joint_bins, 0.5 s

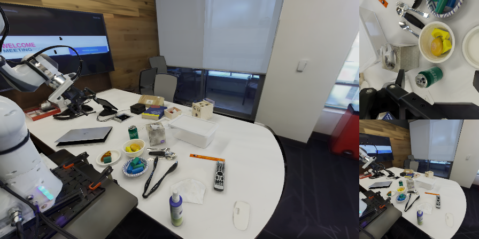R joints 5 -12 38 -152 -44 132 24, 179 -368 344, -48 -38 -79, 47 65 -60, 88. Camera -636 33 678, 47 -75 -47, -85 -52 -3

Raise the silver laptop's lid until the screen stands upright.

137 170 141 140 69 124 158 255
